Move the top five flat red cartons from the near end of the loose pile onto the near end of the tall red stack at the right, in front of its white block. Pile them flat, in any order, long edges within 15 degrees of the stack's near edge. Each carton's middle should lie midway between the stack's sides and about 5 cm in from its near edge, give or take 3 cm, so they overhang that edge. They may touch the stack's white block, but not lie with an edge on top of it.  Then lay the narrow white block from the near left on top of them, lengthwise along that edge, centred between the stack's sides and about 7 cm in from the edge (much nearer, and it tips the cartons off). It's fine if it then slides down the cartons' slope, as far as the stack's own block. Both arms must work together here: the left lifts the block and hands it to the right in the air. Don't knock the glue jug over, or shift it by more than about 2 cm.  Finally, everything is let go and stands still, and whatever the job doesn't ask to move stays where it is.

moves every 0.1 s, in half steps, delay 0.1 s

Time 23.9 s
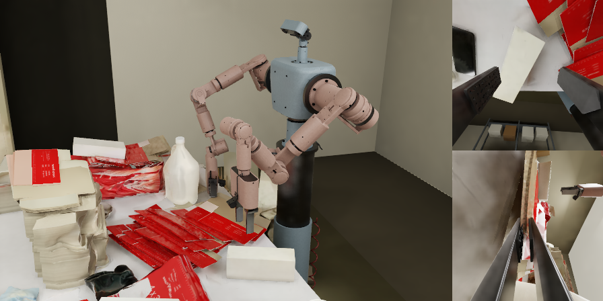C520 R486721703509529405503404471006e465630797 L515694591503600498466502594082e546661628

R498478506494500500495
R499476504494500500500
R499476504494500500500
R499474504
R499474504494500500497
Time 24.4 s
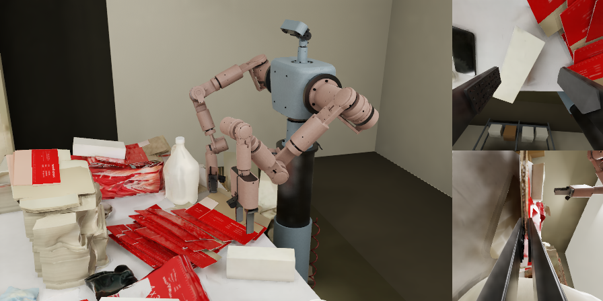C520 R486716705509525404502403475003e464629800 L515694591503600498466502594082e546661628

R499472504492500499497
R501474504494500500497
R499484502
R498492499
hold
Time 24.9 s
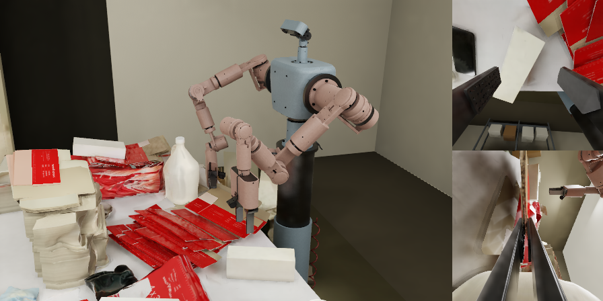C520 R486711706509522403502402478003e463627801 L515694591503600498466502594082e546660627

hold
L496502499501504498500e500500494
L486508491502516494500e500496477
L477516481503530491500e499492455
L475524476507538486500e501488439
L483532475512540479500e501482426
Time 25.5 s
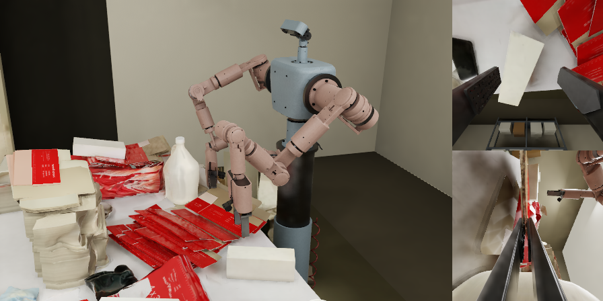C520 R486711706509522403502402478003e463627801 L511697590508600501481501598082e546660622

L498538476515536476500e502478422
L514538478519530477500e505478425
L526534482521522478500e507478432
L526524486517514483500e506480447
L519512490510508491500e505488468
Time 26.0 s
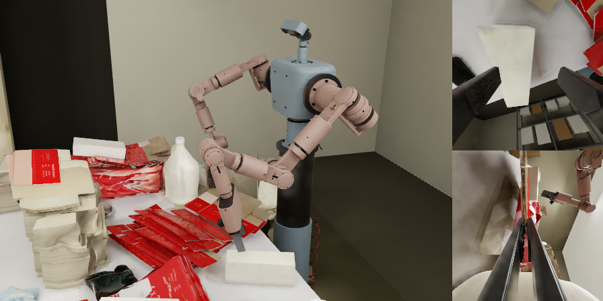C520 R486711706509522403502402478003e463627801 L513706586529595512507486599082e547655605

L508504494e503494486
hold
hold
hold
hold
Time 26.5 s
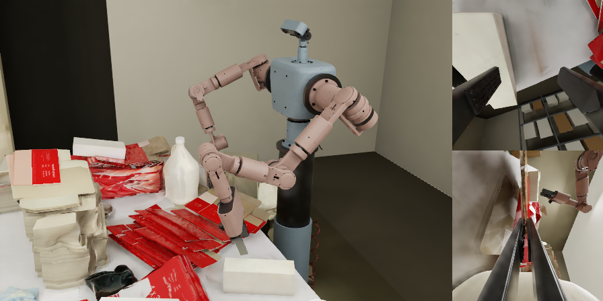C520 R486711706509522403502402479003e463627801 L515707585532594514509483598082e547653600

L493500489e498488487
L480500461500506500500e497466454
L476500432498508499500e499440425
L484498414498500499500e505424410
L499496415500492500500e509426421
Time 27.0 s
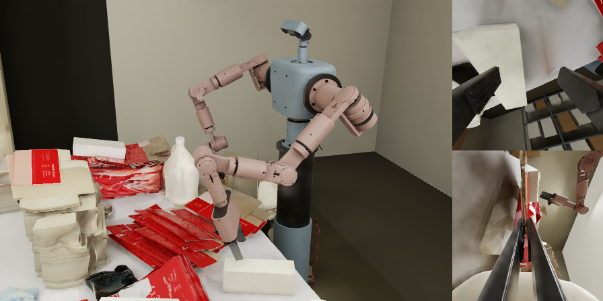C520 R486711706509522403502402479003e463627801 L511708576532594513513482598082e547646592

L507494434500492500500e509446446
L504496470e504476478
L503496491
hold
hold
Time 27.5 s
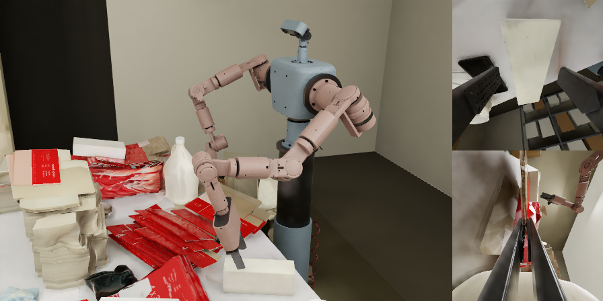C520 R486711706509522403502402479003e463627801 L512707565532594514509483598082e549636581

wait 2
R501494503498500499498e500500500
R502472505492500497498e498494499
R503444510487502495498e496484499
R501420515481502493498e493476495
R498398523476502489498e492470493
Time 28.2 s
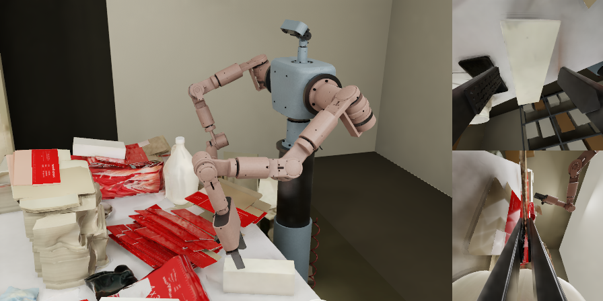C520 R486702707508514401499401486003e462624801 L512707565532594514509483598082e549636581

R495386532472504488497e492466493
R490372541471506487498e492462493
R484368550469506485498e492458493
R476370555472506484498e494458494
R470372559474508484498e494456494
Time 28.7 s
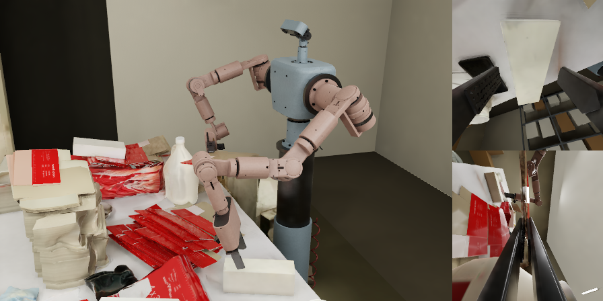C520 R483670718503487401486402512003e460615800 L512707565532594514509483598082e549636581

R466382558475510487498e495460496
R468398554477510487498e497466497
R470416547483508489498e498472495
R476438536487506493498e499476496
R486464522493504495498e499486497
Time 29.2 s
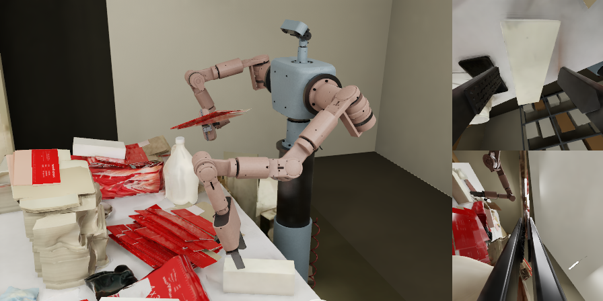C520 R475643732493468406477408533003e459606799 L512707565532594514509483598082e549636581

R495486509e500496500
hold
hold
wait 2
R490506505e499504508
R463520525502504501498e494506534
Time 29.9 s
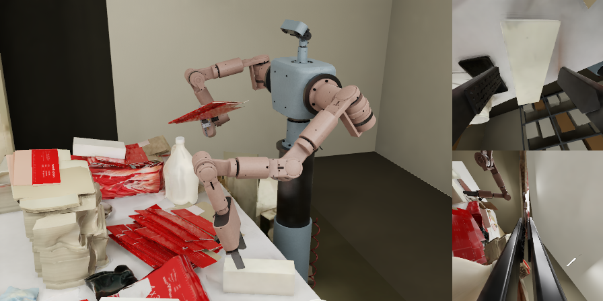C520 R474640734491466406476410535003e459605800 L512707565532594514509483598082e549636581

R427540555506510500498e490508569
R394556587511516500498e490508598
R371566622517520500498e496506624
R362572654522522499498e506504638
R358572687526526499498e519502649
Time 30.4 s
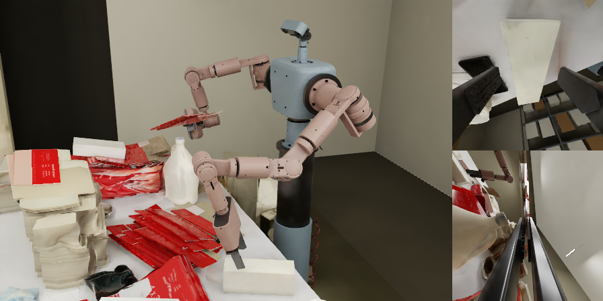C520 R450653754481475405477407529003e458606821 L512707565532594514509483598082e549636581

R368566708529528496498e530498647
R385552720527530495498e542494638
R408538720527530495498e547492623
R432526701524528494498e548488602
R457512657518522496498e541488576
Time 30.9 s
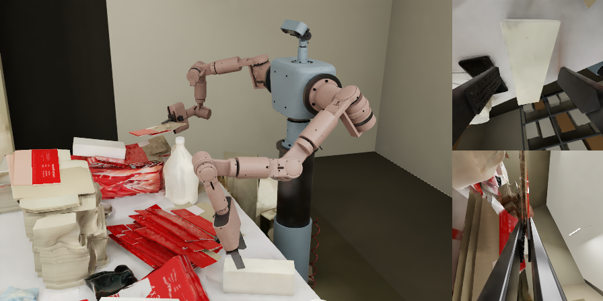C520 R420667807457499410476404512003e466605853 L512707565532594514509483598082e549636581

R478506598511514498498e526492546
R492502540504504499498e511496517
R499500508
hold
hold
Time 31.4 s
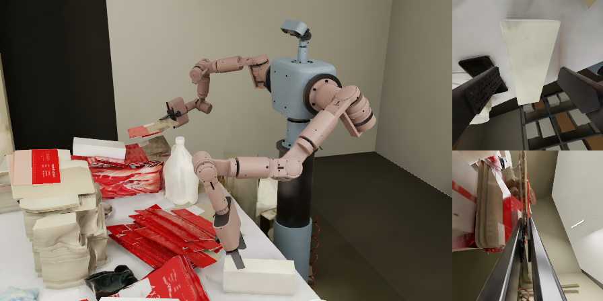C520 R416668824450507414475403507003e471604863 L512707565532594514509483598082e549637581

hold
L501510503
L503518503
L503522503
L503522503
L503520503
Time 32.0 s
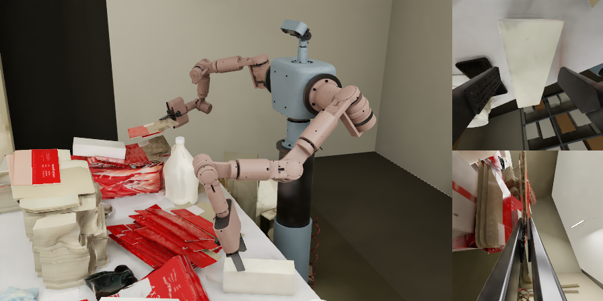C520 R416668824450507414475403507003e471604863 L512710565531594514509483598082e549638581

L502520505499500497500
L503516510
L503510514
L504512512
L504514508
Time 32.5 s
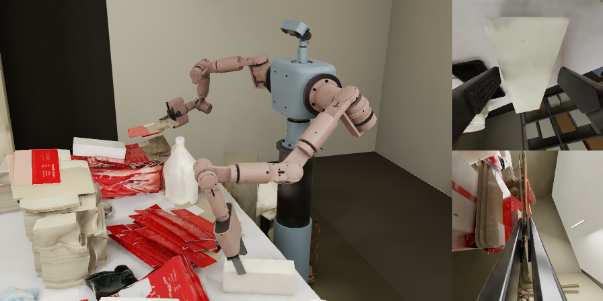C520 R416668824450507414475403507003e471604863 L513714567532594513509483598082e550641583

L504518501496500501500
L503520499493500502500
L504522499491500501500
L503522499489500500500
L503522497487500500500
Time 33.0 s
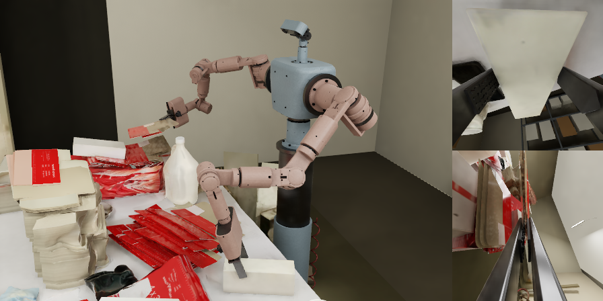C520 R416668824450507414475403507003e471603863 L514719567532594508508489599082e553646584

L503524499487500502500
R494512500514500503498 L504524499489500502500
R490522499527502508498 L505524498487502500500
R491522497526500509498 L503514499492502499460
R491520497521500507498 L499504502498500499460
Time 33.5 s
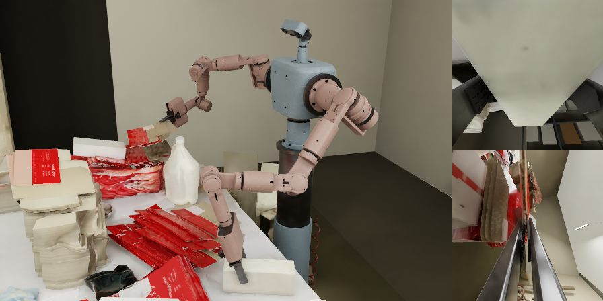C520 R415672824449515415479402495003e470600862 L514724567531595498508500600079e555652586

R492524497513500505498 L500500500500500500460
R497524497506500500498 L500500500499500502460
R496524499 L500492500500500500460
R496526499 L500482500
R494524498 L498476499
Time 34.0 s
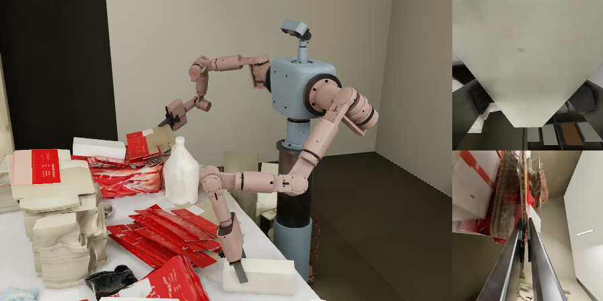C520 R413678824449521416481403486003e469600860 L514724567531595497509500600076e556652587

R494520498 L498474499
R491516497 L499474502499494502490
R489516496 L499474504499490502490
R489516496 L495476507499480502490
R491516497 L494478511497470501490
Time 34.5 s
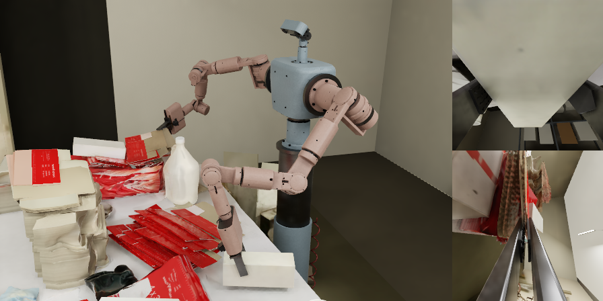C520 R411682823450521416481403487003e469605859 L514718568531595499503501600076e555651586

R494510498500500500514 L493480513497466501490
R498504499502500501510 L493482514499466502490
R492502499 L493480514499464504490
R483502494 L493482514497464503490
R479504493 L493484514497466501490
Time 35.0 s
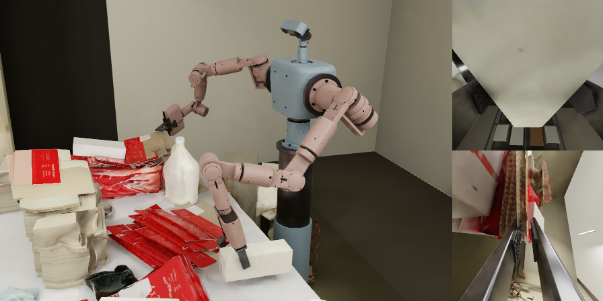C520 R409684822450522416481403486013e468607858 L512713571528596506470503595076e553650588

R479504493 L491482514499464502490
R481506493 L491482514499464502490
R481506493 L493482514497466503490
R479504494 L492482516497466503490
R479504493 L492484516499464502490
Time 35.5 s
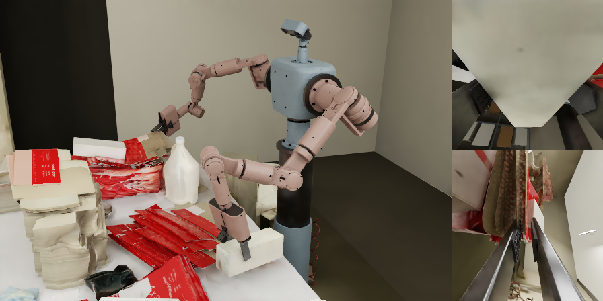C520 R404684820450522416482403486013e468609856 L510709575523596513439504579076e551651591

R489500494513496505509 L493484514499464502490
R498494495528492510509 L493482514497464503490
R499486496534490512515 L493484514497464503490
R498482493534490512512 L492484516499466504490
R499482491532490511517 L493484514499466502490
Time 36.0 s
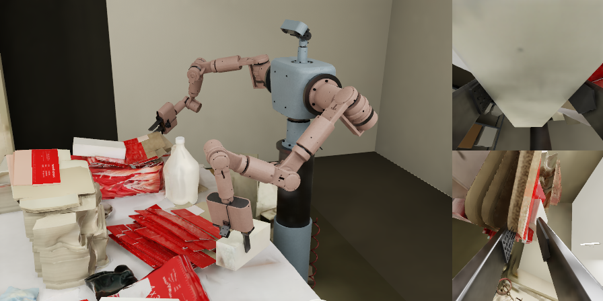C520 R402684819452534419490406467031e466599853 L508705578516597517416505553076e550653596

R500482487532490511513 L493484514499464502490
R499484491532492511518 L491482514497464503490
R498486495531492509513 L490482516497464503490
R496486499527492508516 L492484516499464504490
R497486503526492509512 L492484516499464504490
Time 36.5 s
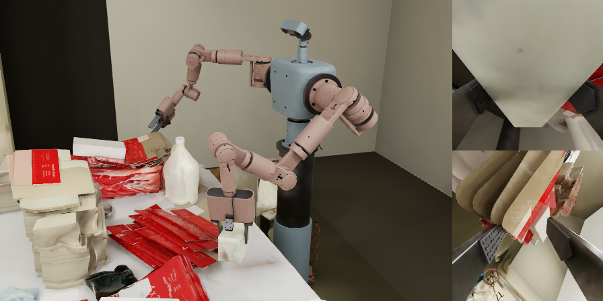C520 R402681818454552428503420440064e464582845 L505701582508598519402504521076e548654602

R495488509515496505514 L492484516497464501490
R493486513504500501510 L493484514497466501490
R493492519 L493484514499468504490
R493498521 L493486513499472504490
R494500517 L495490509499478502490
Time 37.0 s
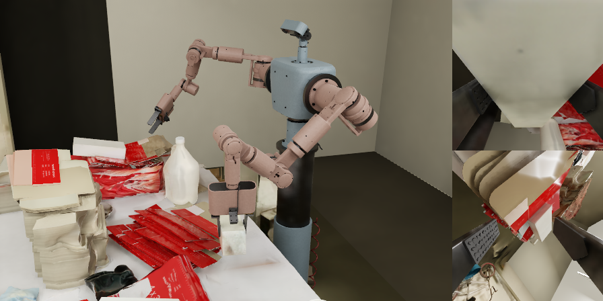C520 R400678821454557432507426433081e465576843 L503697585500598518401502489076e546655609

R496492516 L495484509497478501490
R496484516 L495476509497476501490e497500508
R497478509 L495474507499486502490e497494497
R499474504 L499472502
R498472499 L500472500
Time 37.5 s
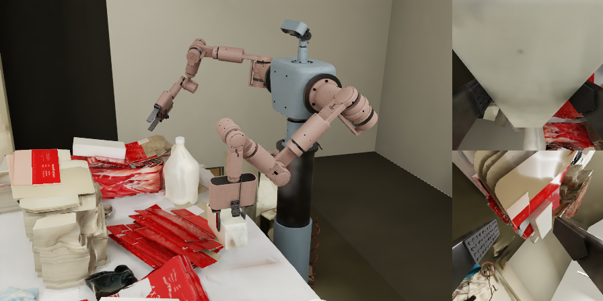C520 R400675824454557432507426433081e466575844 L502692588496598517404501472076e544655612

R500474500 L498472499
R500484500 L499482497
R500496500 L501494498
hold
hold
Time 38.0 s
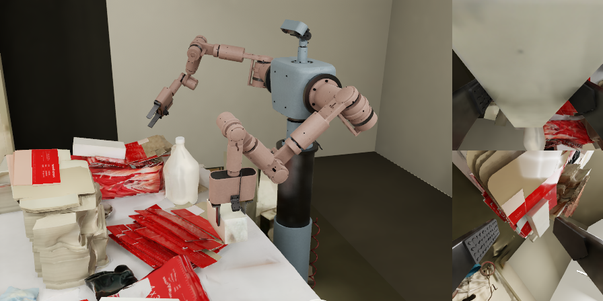C520 R400671824454557432507426433081e467572844 L502688588495598517404500472076e543652611

R496498494497500501500e500502500
R485490476493502508500e498504499
R474480453486504514500e498506495
R464468428478506520500e496508492
R456460414475510523500e495512490
R455454407472514524500e494512487
R455450401470518525500e493516485
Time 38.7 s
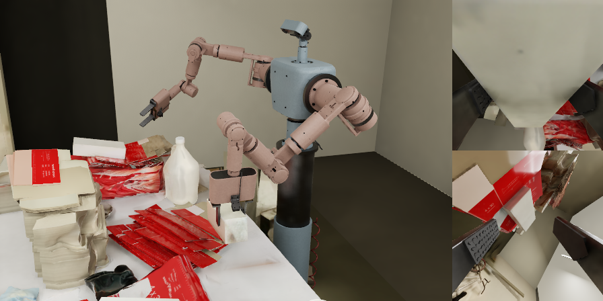C520 R391662808442536427517418445081e466574842 L502688588495598517404500472076e543652611

R459450402468524523500e492518482
R467456403470526519500e491518478
R478466407474528512500e490520475
R490478409475528504500e490518473
R505490408480526497500e490520473
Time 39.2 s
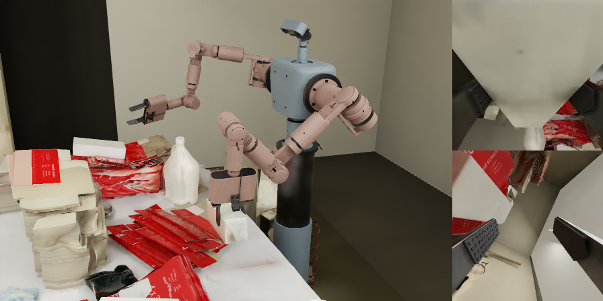C520 R382651784422507438523411461081e464578837 L502688588495598517404500472076e543652611

R517502404484524492500e491520471
R533510403488518487500e492518469
R546518402492514482500e492516469
R553516404495508479500e495514473
R558516410497504480500e496510475
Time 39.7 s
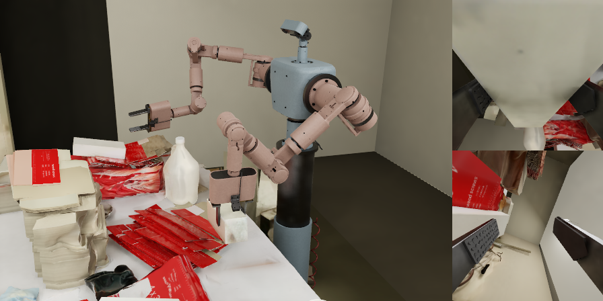C520 R389653759413509452508406467081e462583830 L502688588495598517404500472076e543652611

R559514419498502482500e496510475
R554512432500498483500e497508480
R541508451500498487500e498504487
R523502470500498494500e499504491
R510502489e499502497
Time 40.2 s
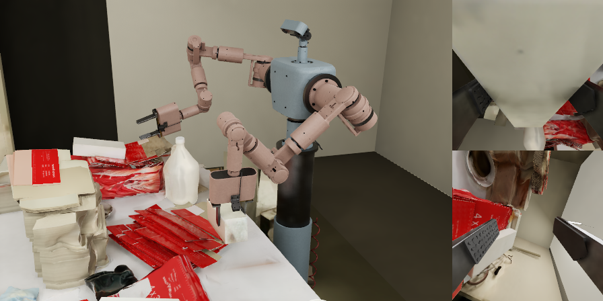C520 R402656742414521453495406467081e461585825 L502688588495598517404500472076e543652611

R503502497
hold
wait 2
R497498497e499500497
R489492490500506500500e500500489
R478486479501510498500e498502476
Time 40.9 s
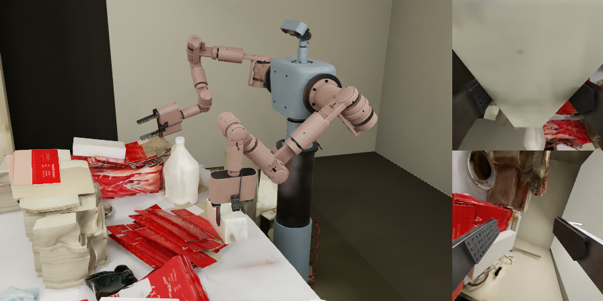C520 R402656741414522453494406467081e461585823 L502688588495598517404500472076e543652611

R474484467501514496500e498500465
R471480456500516494500e498500453
R477480445498518489500e501500445
R486482433497518484500e503500437
R503488420497516478500e505500432
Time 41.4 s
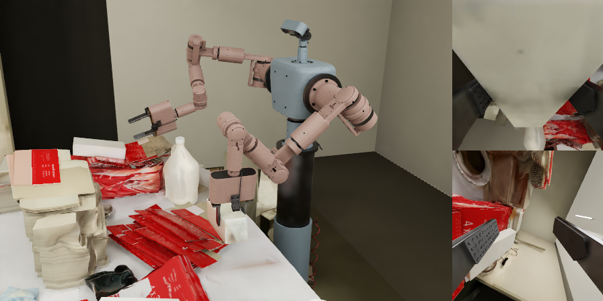C520 R395652731410527466484407467081e461585813 L502688588495598517404500472076e543652611

R524492409496514469500e509498429
R545496397494510464500e511498428
R568498386493504459500e516498427
R589500383493498455500e519498430
R607498379492494452500e520496433
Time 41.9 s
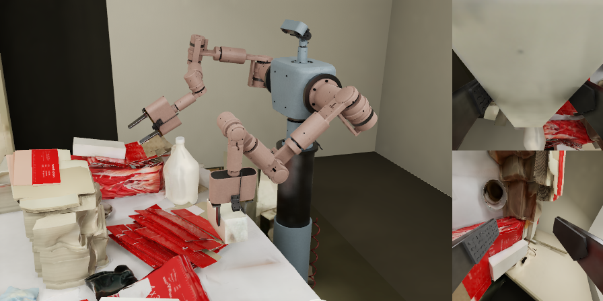C520 R405651706420553473454416471081e463585795 L502688588495598517404500472076e543652611

R617492381489490454500e523496436
R620486390490488458500e522496444
R613480404490486462500e519498452
R599480421492486469500e518498462
R576482442494490476500e515498471
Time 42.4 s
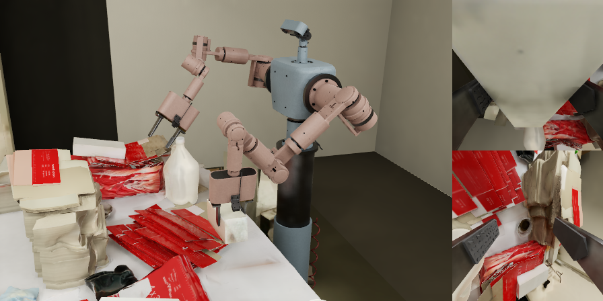C520 R434648679448576461428437471081e468584781 L502688588495598517404500472076e543652611

R546488468497494486500e508500484
R520494486498498495500e502500494
R505500498
hold
hold
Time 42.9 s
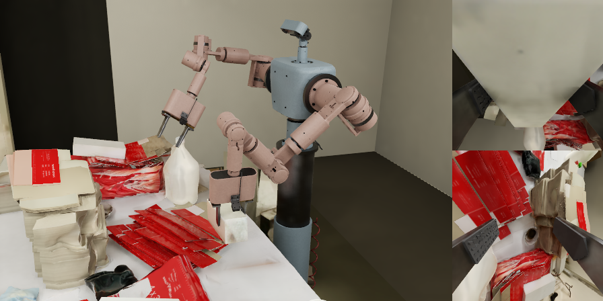C520 R442646673457580458424442469081e470584777 L502688588495598517404500472076e543652611

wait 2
L491496501e498498499
L468488506496498505490e494494500
L440478513490498511490e490490503
L411466523486498516490e483482505
L390454541487498519490e479474505
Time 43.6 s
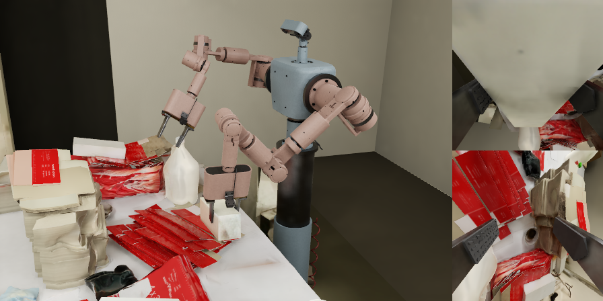C520 R442646673457580458424442469081e470584777 L494685589490599512405495469076e541650611

L378444561487498523490e476470506
L375438583489500526490e473468510
L378438603493502525490e473464511
L384440622498502525490e473462511
L401444634500500523490e474464514
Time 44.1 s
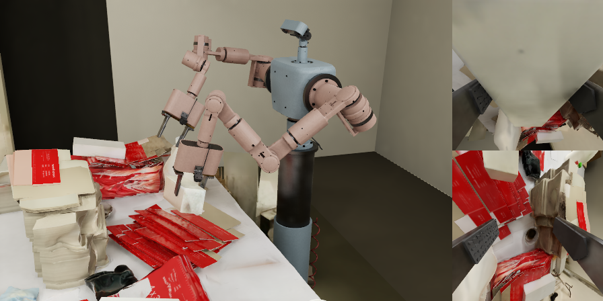C520 R442646673457580458424442469081e470584777 L463670609470595503409473468076e535643613

L421454637501502520490e478466515
L441464636505504517490e479468516
L458472623506502513490e483472513
L470480606505502510490e485476512
L482488579504502508490e490482511
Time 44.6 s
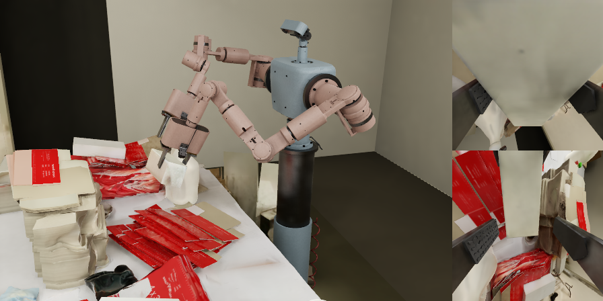C520 R442646673457580458424442469081e470584777 L446661643456590507414461466076e530634616

L492494546e495492507
L495496520e497496503
L496496505
hold
hold
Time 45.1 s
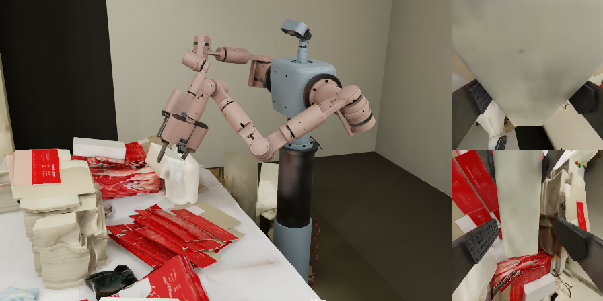C520 R442646673457580458424442469081e470584778 L444660651454589508415459467076e528632618

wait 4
R504508501496500499500
R507518505492502497500
R501522503
R496522499
R493520495 Le502494484
R494518494 Le500494481
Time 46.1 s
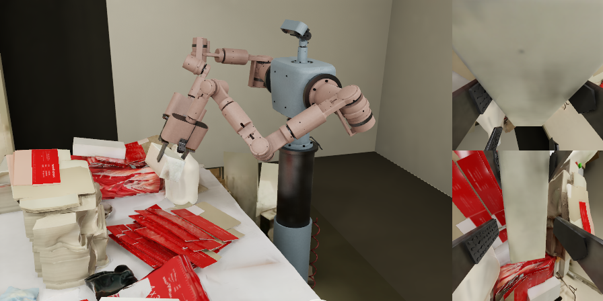C520 R443650673458579455423443472081e468586779 L444660652454589508415459466076e528632617

R492514493
R492510493
R489508494
R487506493
R489508494
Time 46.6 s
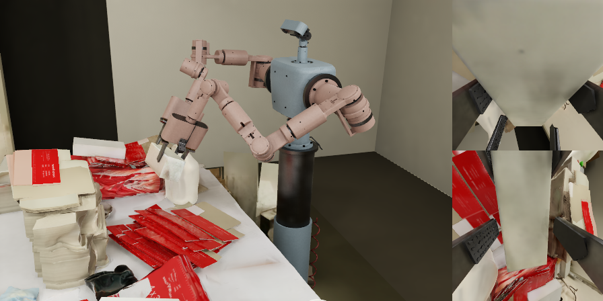C520 R440653671458579455423443472081e469589778 L444660651454589508415459466076e528631616

R491510495501500498500
R494514494502498494500
R496518494503500492500
R496518494503500491500
R496518494504498489500
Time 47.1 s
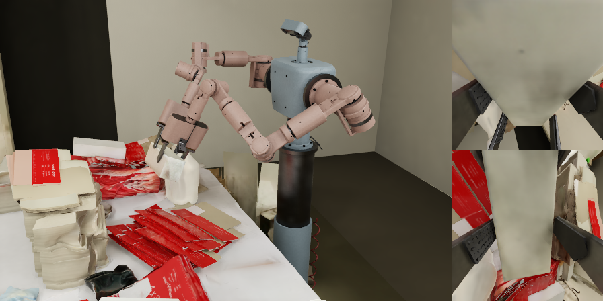C520 R438656670461581457421446470081e469591776 L444660651454589508415459466076e528631616

R496520494504500489500
R498520495504500489500
R498518495504500489500
R496518494504500489500 Le501498490
R499512496503500492460 Le501498490
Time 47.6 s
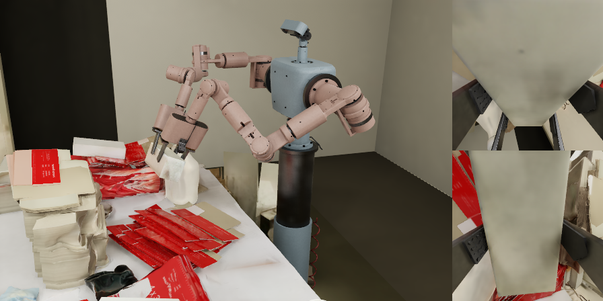C520 R437661669469586460417455468081e471594772 L444660652454589508415459466076e528631616

R503504499501500498460
R500500500500500500460
R500500500500500500460
R500500500500500500460
hold
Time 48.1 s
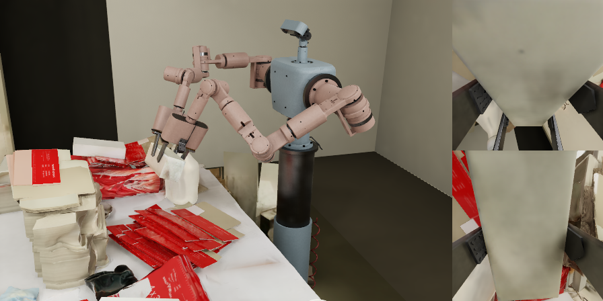C520 R437662668471587460416457468077e472595770 L444660651454589508415459466076e528630615

hold
L500500500502500501514
L500500500502500501507
hold
L501504498
L501504498
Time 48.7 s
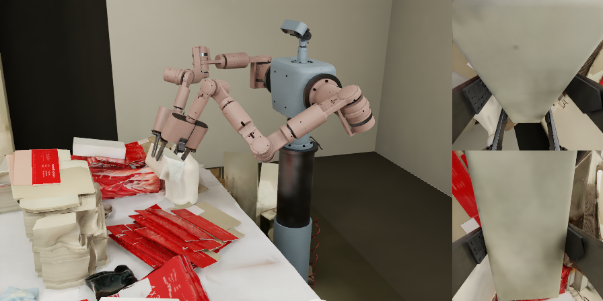C520 R437663669471587461415458468077e472595770 L444660652454588509415459466083e528630614

hold
L507490498
L511480498
L513478498
L511478498
L511476498
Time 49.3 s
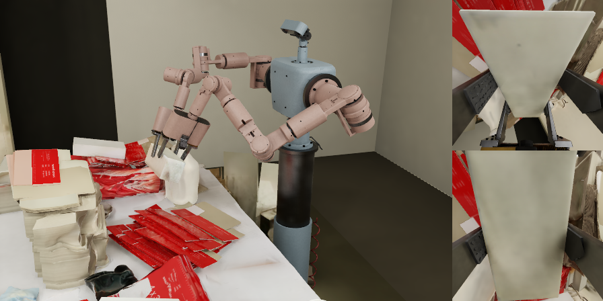C520 R437663669471587461416457467077e472595770 L446656652453588509415459466082e528629614

L511476498
Re501512498 L506486500
Re501512498 L506488500
L509486499
L507486498
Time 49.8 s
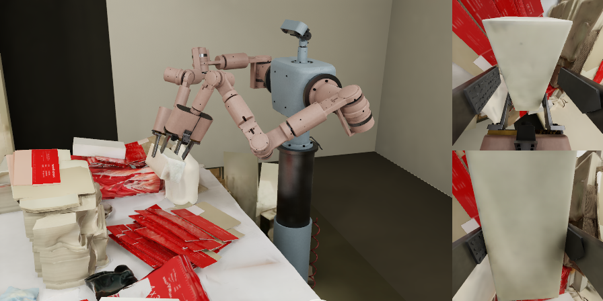C520 R437663669471587461416458467077e472596770 L448651652453588509415459466082e527627614

R495492507 L509482499
R493486513 L513478498e496496511
R492482516 L513476498e496494511
R492480516 L512478502
R492480516 L511478500
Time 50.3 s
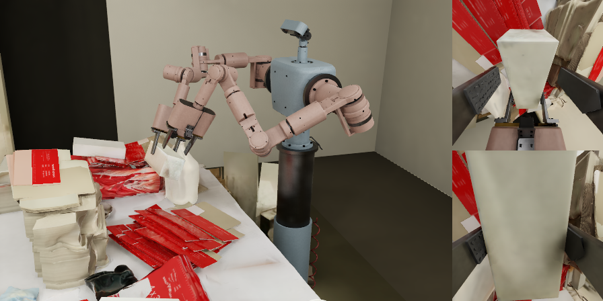C520 R436660671471588461416457467077e471595772 L451646650453588509416459466082e527625615

R492482516 L511476498
R495488509 L507486498
R497496501 L502496501
hold
hold
